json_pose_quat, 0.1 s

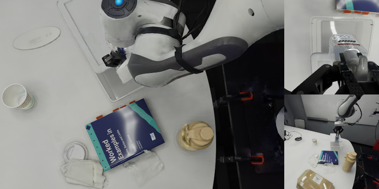R 521 -234 275, 1 0 -100, 91 42 1, 26. Camera 504 61 1130, -2 -21 -98, -99 10 0
{"arm": {"position": [0.521, -0.234, 0.275], "rotation": [0.003, 0.540, 0.841, 0.003], "gripper": 0.026}}

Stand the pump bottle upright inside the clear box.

{"arm": {"position": [0.525, -0.237, 0.271], "rotation": [-0.001, 0.552, 0.834, 0.001], "gripper": 0.000}}
